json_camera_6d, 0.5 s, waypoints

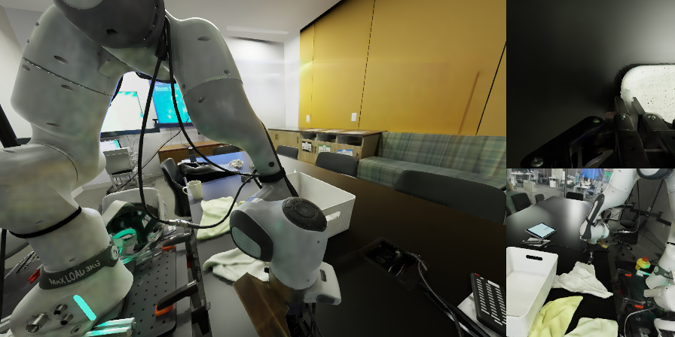R 69 379 398, -4 91 42, -55 -37 75, 9. Camera 509, -6 -95 -30
{"arm": {"position": [0.069, 0.379, 0.398], "rotation": [-0.833, 0.204, -0.514, -0.552, -0.367, 0.749], "gripper": 0.009}}

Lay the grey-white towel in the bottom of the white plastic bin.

{"arm": {"position": [0.031, 0.182, 0.412], "rotation": [-0.858, 0.033, -0.513, -0.498, -0.303, 0.813], "gripper": 0.000}}
